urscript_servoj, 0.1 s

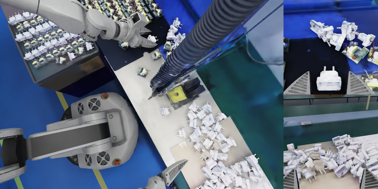R joints -68 1 0 -102 0 -54 -1, 511 -228 133, 90 -1 -44, -1 -100 0, 119. L joints -11 36 149 -63 -142 1 14, 517 409 26, 67 14 -73, 19 -98 -1, 67. Base. Camera 387 35 710, 3 15 -99, 98 -21 0
servoj([-1.1937, 0.0092, -0.0056, -1.7752, -0.0010, -0.9410, -0.0193]) # right
rq_move(3) # right
servoj([-0.1937, 0.6342, 2.5958, -1.0938, -2.4742, 0.0191, 0.2408]) # left
rq_move(113) # left
set_base([0.000, 0.000, 0.0000])

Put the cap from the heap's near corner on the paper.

servoj([-0.1930, 0.6333, 2.5951, -1.0925, -2.4747, 0.0191, 0.2408]) # left
rq_move(111) # left
set_base([0.000, 0.000, 0.0002])
